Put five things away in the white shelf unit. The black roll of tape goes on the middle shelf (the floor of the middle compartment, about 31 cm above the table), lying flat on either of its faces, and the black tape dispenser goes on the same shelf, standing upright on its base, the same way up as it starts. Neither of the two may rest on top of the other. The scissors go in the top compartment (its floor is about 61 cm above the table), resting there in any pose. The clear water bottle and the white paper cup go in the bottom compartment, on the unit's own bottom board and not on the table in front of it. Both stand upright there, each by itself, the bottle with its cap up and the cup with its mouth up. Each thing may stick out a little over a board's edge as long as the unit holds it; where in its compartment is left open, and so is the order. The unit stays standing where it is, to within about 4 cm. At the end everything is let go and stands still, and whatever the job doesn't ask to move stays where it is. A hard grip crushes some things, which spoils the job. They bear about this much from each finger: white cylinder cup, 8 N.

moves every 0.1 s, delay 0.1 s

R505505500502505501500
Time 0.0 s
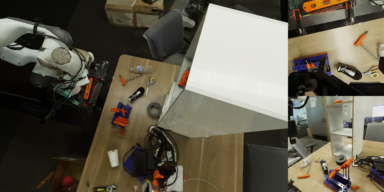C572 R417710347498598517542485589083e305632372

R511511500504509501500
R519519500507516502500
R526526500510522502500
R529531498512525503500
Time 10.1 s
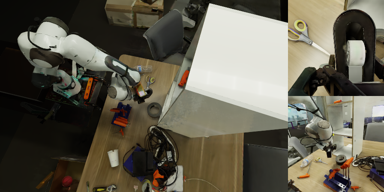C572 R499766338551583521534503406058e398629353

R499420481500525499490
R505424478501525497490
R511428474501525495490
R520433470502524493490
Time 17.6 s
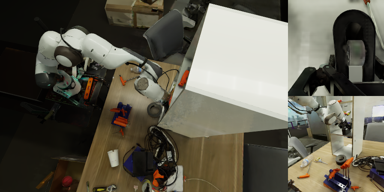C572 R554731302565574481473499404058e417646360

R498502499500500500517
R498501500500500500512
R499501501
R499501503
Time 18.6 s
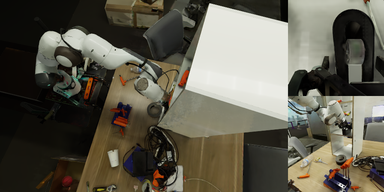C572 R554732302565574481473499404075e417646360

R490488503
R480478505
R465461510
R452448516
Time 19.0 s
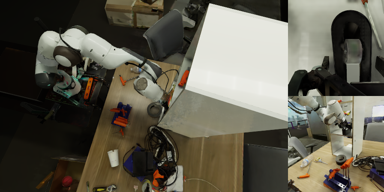C572 R552729302565573480472499404075e415644360

R445458524
R441476530
R440496533502500502500
R453505525502500503500
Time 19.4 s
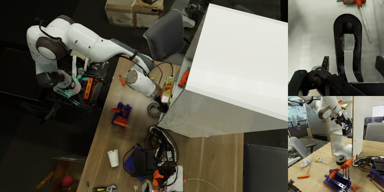C572 R541717307567572481473499404075e404633363

R458514523500499504500
R461517522499497504500e477486507
R460521523498496505500
R468515520498497504500
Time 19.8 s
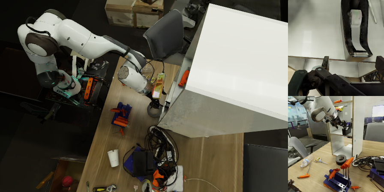C572 R530722314565574482474498403075e397628364

R471519519495492507508
R473524517493488510508
R476528513490483513506
R479529510489481515500
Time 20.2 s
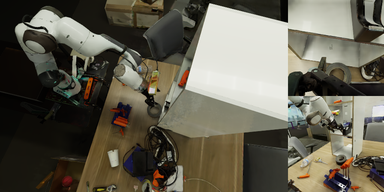C572 R523730320561577482482491402083e394627367

R484528507488480516500
R489528505488480517500
R493528502487480517500
R495529501487480517500
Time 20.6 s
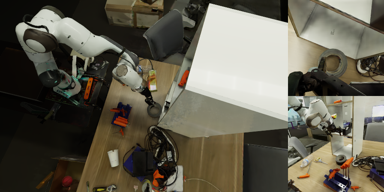C572 R518738323553584485504479402083e395627368

R497530499486480517500
R499529498486480517500
R500529498485481517500
R500530498485481517500
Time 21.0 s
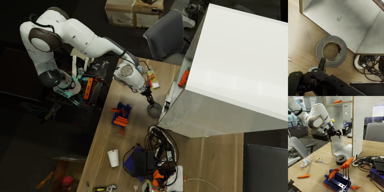C572 R515747325543589484528471408083e399630370

R500531498484481517500
R500531497484481517500
R499532496483481517500
R499532496483481517500
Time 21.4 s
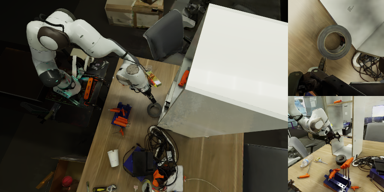C572 R513757326533592480549465420083e404634374

R498533496482480517500
R497533496482480517500
R497533496482481517500
R497532495481481516500
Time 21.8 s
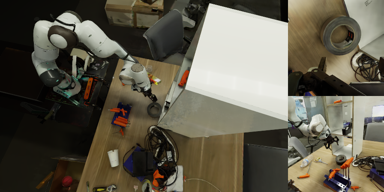C572 R511768328524593473569464437083e409641380

R498531494481481516500
R498530492481480516500
R499528491481480516500
R500526489481480516500
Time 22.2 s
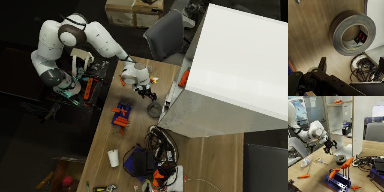C572 R508779330517592463585468458083e413649386

R502524487481480516500
R503521487481482514500
R505513487484486511500
R506509487485487510500
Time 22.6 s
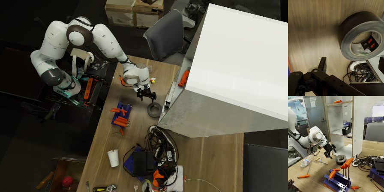C572 R506789329513588454595476479083e416657391

R507506487487488509500
R507503487488489508500
R506502487489491507500
R506499488490493506500
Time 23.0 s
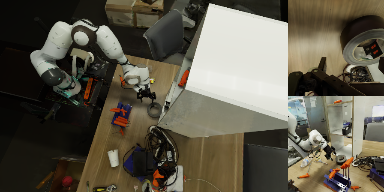C572 R506794328512585449598482492083e418663394

R506498489490493506500
R507498489490493506500
R506499489489492506500
R506497489490494505500
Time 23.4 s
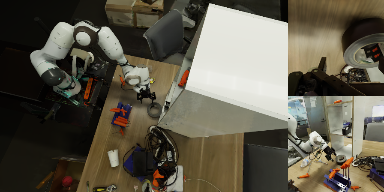C572 R506796327511583446599486499083e419666395

R506495490492496504500
R507492491493497502500
R507490491494498502500
R507489491494498501500
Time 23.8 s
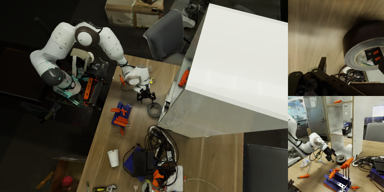C572 R505798327511582444599488503083e419668397

R507490491494499501500
R505492493495499501500
R503496496497500501500
R502499499
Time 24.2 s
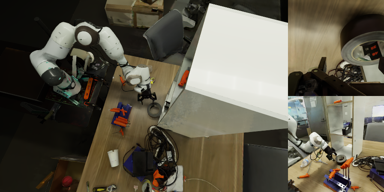C572 R507795325511580441599490505083e419668397

hold
hold
hold
hold
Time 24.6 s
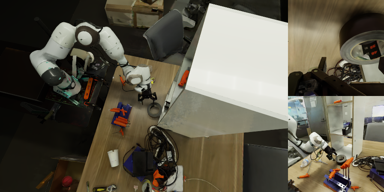C572 R507795325511579440599490505083e419669397

hold
hold
R499509492500501499472
R499517485500501498472
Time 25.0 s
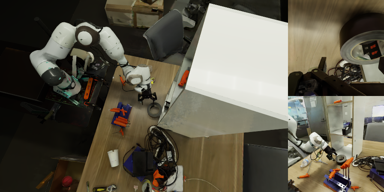C572 R507796325511579440599490505081e419669397

R500519484501501498474
R503522483501500498483
R506521485502499498492
R507521488502499498500
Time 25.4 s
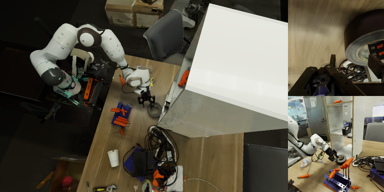C572 R506799320510578438599490503054e421672397

R507520492503499498500
R507517494503499498500
R507516496503499498500
R507514497504499498500
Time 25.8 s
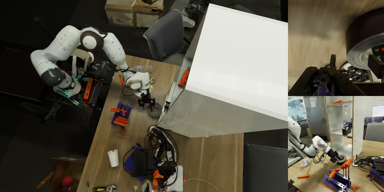C572 R506803317510578438599490504054e423676395

R506514497504500498500
R506514497504500498500
R506513497504500499500
R505511499503499498500
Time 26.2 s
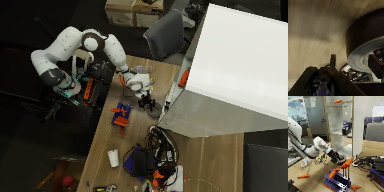C572 R507805315510578438599490504054e424678394

R505509501503499498500
R504507502503499498460
R504506502503499499460
R504506502504500499460
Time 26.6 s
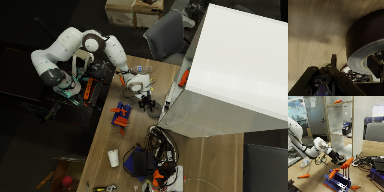C572 R507806314511578438599490504047e424679393

R503505502503500499460
R502504501503500499466
R499504501502500500471
R499503502502500500471
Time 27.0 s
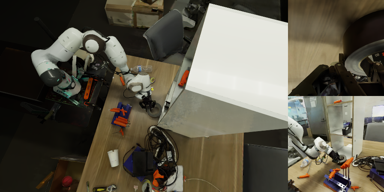C572 R508807314512578439599488504029e425679393

R498503502502500500471
R498503502
R498503502
R498503502
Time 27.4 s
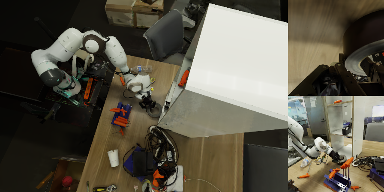C572 R509807314512579440599488503029e425679392

R498503502
R498503503
R498503503
R498503503
R498503503
R498503503
R498503503
R498503503
R498503503
R498503503
R498503503
R498503503
R498503503
R498503503
R498489503501498501490
R499475503502497502490
R499452507505493504490
R499429511508490506490
R496413517512486508490
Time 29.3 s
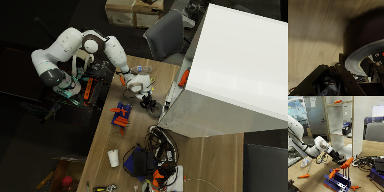C572 R510804315513580441599489507029e424675391

R492428515510489507490
R486429519512487509490
R479430524512485511490
R474425529512482512490
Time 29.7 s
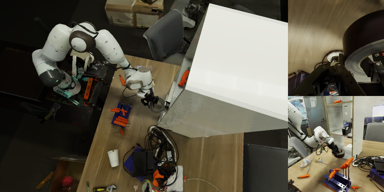C572 R513784319516586452598492519029e419656383

R468419532510481512490
R469437525507486509490
R464439526506487508490
R459441527504487508490
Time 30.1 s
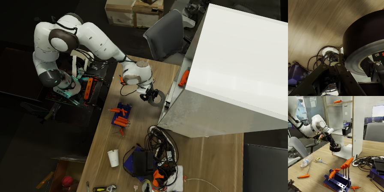C572 R511765325517591463594497534029e408639375

R455436529503486508490
R463428528500484506490
R472422526499483505490
R494427515495483501490
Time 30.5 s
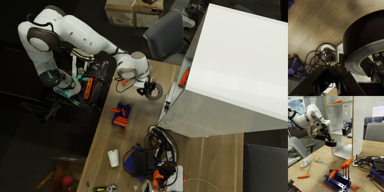C572 R507747333518593467588500547029e395627369

R513435505492484499490
R516457497492488499490
R514476493492493500490
R509489493493496501490
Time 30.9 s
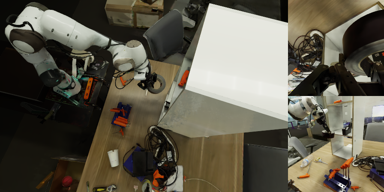C572 R511728336527591468580498560029e385622365

R506495493493498502490
R506496493494498502490
R507496492494498501490
R508495492494499501490
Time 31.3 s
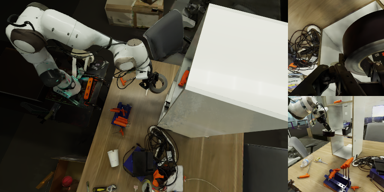C572 R514726335528590467578498562029e386622365

R507495492494499501490
R505496493495499501490
R502498494495500501490
R500499494496500501490
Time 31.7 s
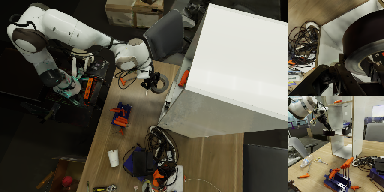C572 R516725335529589466577499563029e387623366

R499499494496500501490
R499499494496500501490
R499499496496500501490
hold
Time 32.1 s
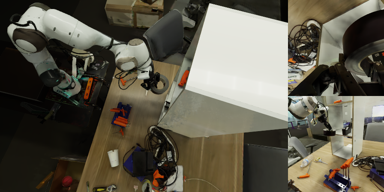C572 R516724333529589464577500564029e387623366

hold
R499500502
hold
hold
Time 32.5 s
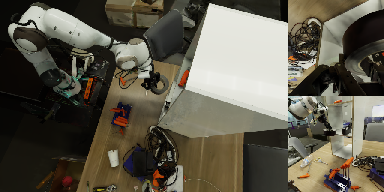C572 R516724334529588463577502564029e388623367

hold
hold
hold
hold
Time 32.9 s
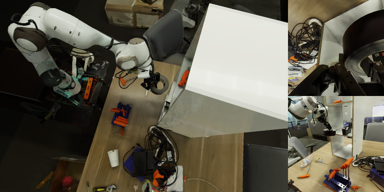C572 R516724333528588462577502563029e388623367

hold
R510499496499498499490
R521499492497497497490
R535499487496496496490
R546500484496495495490
R550502482496495496490
R553504483498495496490
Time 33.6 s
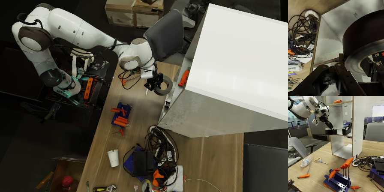C572 R523723330532586459577502564029e392626369

R556505485499495496490
R556505486499496496490
R556505485499496496490
R554505486500496496490
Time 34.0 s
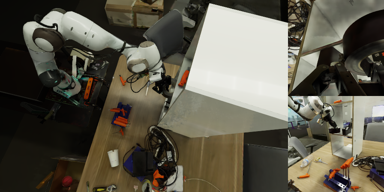C572 R536723326535583457575502566029e402632370

R549505487501496497490
R540505490501496497490
R533508491501497498490
R528510493502497499490
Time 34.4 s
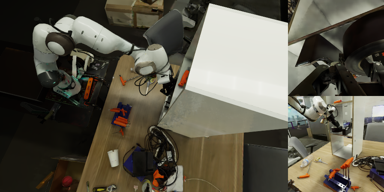C572 R547723323538581456574502567029e410639370

R524511494502498499490
R521510494503498499490
R516509495503498500490
R513509496503498500490
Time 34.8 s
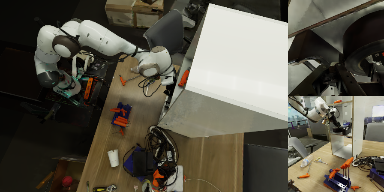C572 R552725321539581456574501567029e414644370

R509510497503498500490
R507511498503498500490
R506513498503498500490
R506510498503498500490
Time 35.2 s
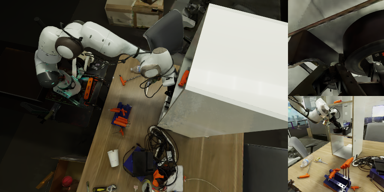C572 R554728321539581455574502567029e416646369

R506507498503498499490
R506506498503498499490
R505506498503498499490
R505506498503498499490
R505506498503498499490
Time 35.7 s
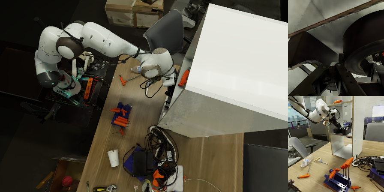C572 R554728321539581455574502568029e416646369

R505506498503498499490
R504505499
R502504499
R501504501
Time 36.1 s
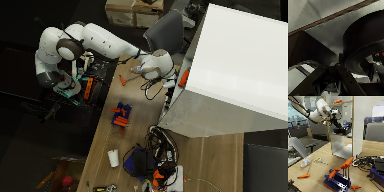C572 R555729320540581458573499569029e417647368

R500504501
R499504502
R499504502
R499504502
R499504502
R499504502
R499504501
R499504501
R499504501500500501521
